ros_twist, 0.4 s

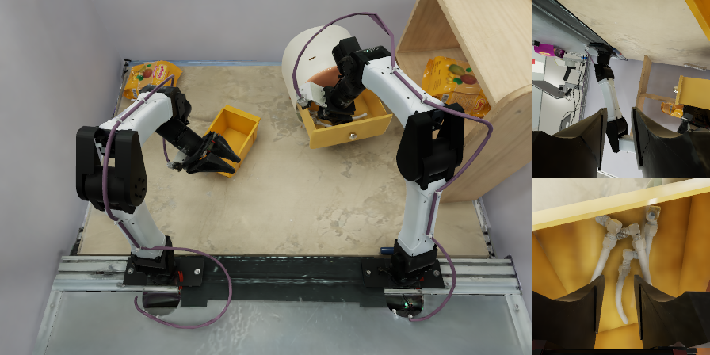R 419 -149 118, 12 34 -93, 98 9 16, 37. L 233 130 166, -31 -69 -65, 95 -26 -18, 33. Camera -168 31 879, 46 1 -89, 1 -100 -1

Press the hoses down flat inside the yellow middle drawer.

right_twist: {linear: {x: -0.001, y: 0.017, z: 0.000}, angular: {x: -0.04, y: -0.02, z: -0.11}}
right_gripper: {position: 0.041}
left_twist: {linear: {x: 0.000, y: 0.000, z: 0.000}, angular: {x: 0.00, y: 0.00, z: 0.00}}
left_gripper: {position: 0.033}
